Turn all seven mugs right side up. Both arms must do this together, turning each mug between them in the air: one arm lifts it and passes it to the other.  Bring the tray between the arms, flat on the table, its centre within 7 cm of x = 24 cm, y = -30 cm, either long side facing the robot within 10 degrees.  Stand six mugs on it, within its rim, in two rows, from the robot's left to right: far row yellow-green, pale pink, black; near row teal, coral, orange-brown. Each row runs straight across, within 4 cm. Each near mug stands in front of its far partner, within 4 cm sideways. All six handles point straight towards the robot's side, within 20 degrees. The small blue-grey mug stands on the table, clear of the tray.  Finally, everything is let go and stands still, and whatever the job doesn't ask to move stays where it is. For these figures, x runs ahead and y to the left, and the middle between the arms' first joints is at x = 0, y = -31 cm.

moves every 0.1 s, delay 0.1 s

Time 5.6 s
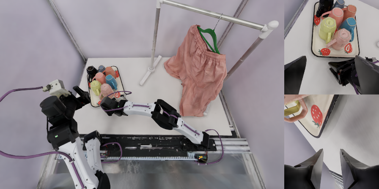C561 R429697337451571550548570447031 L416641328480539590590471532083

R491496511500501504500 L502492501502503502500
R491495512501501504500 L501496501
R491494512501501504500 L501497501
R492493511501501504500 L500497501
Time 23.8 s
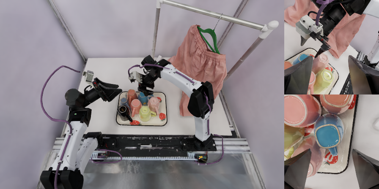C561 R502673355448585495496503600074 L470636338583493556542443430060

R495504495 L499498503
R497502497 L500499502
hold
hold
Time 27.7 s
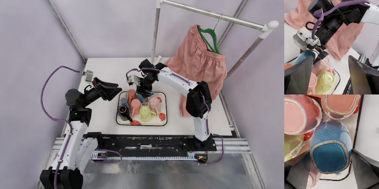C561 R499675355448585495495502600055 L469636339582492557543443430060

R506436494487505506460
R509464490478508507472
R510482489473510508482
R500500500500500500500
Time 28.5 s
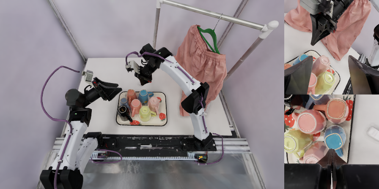C561 R497656356440579490496510599000 L469636339582492557543443430060

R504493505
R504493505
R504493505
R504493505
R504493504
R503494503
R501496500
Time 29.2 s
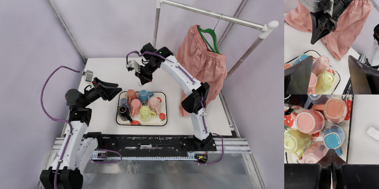C561 R497656357440579491497509600000 L469636339582492557543443430060

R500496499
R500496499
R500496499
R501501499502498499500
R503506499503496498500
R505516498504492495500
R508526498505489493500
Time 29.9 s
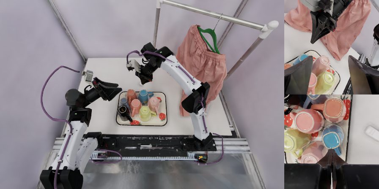C561 R498656357440579491497508600000 L469636339582492557543443430060

R507532498505490493540
R506532499505492494540
R503526501505494497540
R501519503506495499537
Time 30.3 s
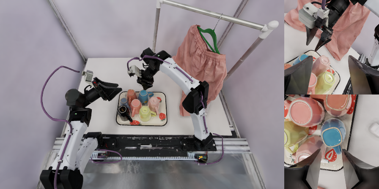C561 R501665356446583488490508599040 L469636339582492557543443430060

R499511503506496500533
R499510502505497500521
R498509501504497500500
R499511499502498499500 L499500500501501500500
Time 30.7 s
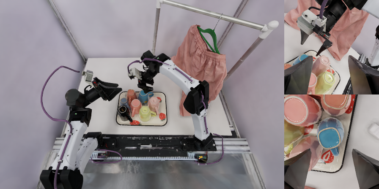C561 R501669357446584489488505599074 L469636339582492557543443430060

R500512498
R500513498
R500514497 L499498501
R500510497 L499498501
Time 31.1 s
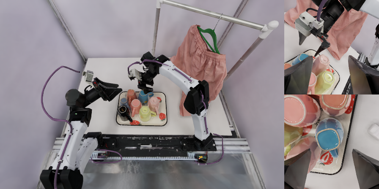C561 R501671358446584489488505599075 L470636338582492556543443430060

R500506497 L499498502
R500504497
R500503497
R501503496
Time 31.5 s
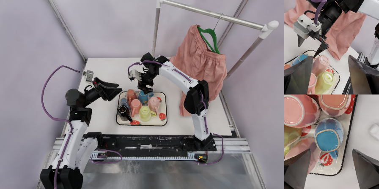C561 R501672358446584490488504599075 L470636339583492556542443429060

R501503496
R501503496
R499502498
R499502499
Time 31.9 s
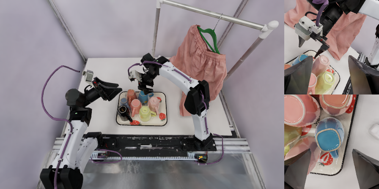C561 R501673357447584490487504599075 L470636339583492556542444429060

R500501500
hold
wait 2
R499505498500499500500
R498509496499499499500
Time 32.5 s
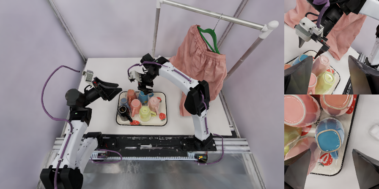C561 R501673357447584490486503599075 L470636339582492556542444429060

R498517496
R497521498
R498526500
R497526502
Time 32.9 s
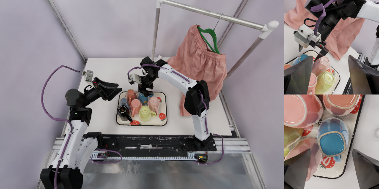C561 R501679355449585488485506599075 L470636339582492556542444429060

R496522504502500502500
R495519505503500502500
R495513505503500503500
R496508505502499502500
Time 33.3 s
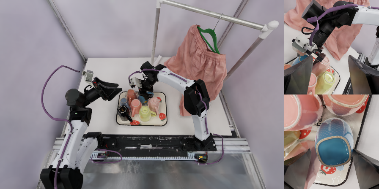C561 R501687355449585487485506599075 L470636339582492556542444429060

R496503504
R497500503
R497500502
R498500502
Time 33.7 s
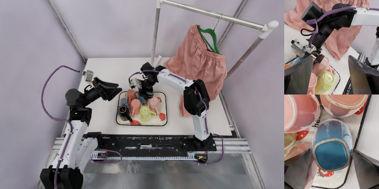C561 R501688356448585488485504599075 L470636339582492556542444429060

R498500501
R498500501
R498500502
R498500501
R498500501500500501460
R498500501500500501460
R498500501500500501460
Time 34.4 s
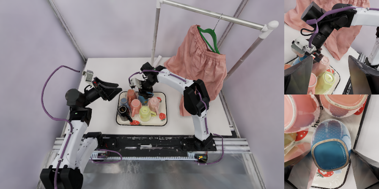C561 R501688356448585489484504599067 L470636339582492556542444429060

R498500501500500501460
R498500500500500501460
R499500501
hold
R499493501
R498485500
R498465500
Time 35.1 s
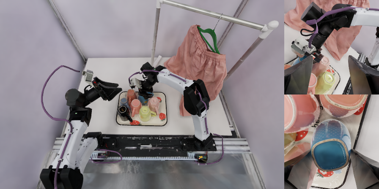C561 R501688356448585489484504599067 L470636339582491556542444429060

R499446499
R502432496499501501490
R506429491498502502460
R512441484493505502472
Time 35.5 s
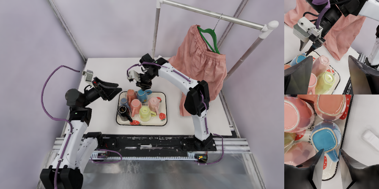C561 R497670360443582494484496599027 L470636339582491556542444429060

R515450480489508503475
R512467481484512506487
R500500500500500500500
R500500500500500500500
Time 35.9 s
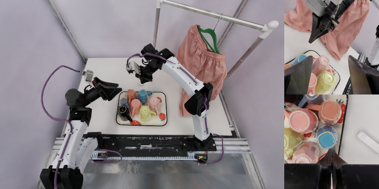C561 R497656358437578494489498599000 L470636339582492556542444429060

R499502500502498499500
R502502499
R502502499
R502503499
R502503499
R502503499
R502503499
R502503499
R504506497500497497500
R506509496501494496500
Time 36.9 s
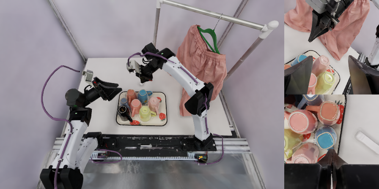C561 R497655359436577495488497599000 L470636339582492556542444429060

R510517493502488495500
R513524491503483494500
R515530489502480492540 L506500494500503501500
R517531488502479492540 L511501489500507501500
